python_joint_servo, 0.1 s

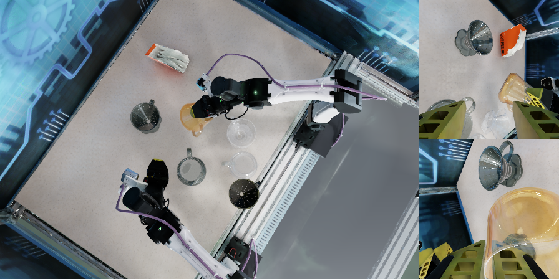R joints 28 87 62 -13 -16 72, 367 -59 196, 54 60 -58, -32 -49 -81, 5. L joints -8 83 67 -28 35 -40, 374 152 227, 50 -65 -58, 4 -65 76, 48. Camera 191 149 1394, 7 -14 -99, -84 -54 1
right.servo_j([0.481, 1.513, 1.082, -0.222, -0.281, 1.260])
right.gripper.move(0.005)
left.servo_j([-0.141, 1.452, 1.167, -0.481, 0.610, -0.707])
left.gripper.move(0.048)

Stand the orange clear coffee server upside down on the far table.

right.servo_j([0.487, 1.482, 0.947, 0.173, -0.295, 1.332])
right.gripper.move(0.000)
left.servo_j([-0.159, 1.507, 1.268, -0.566, 0.781, -0.837])
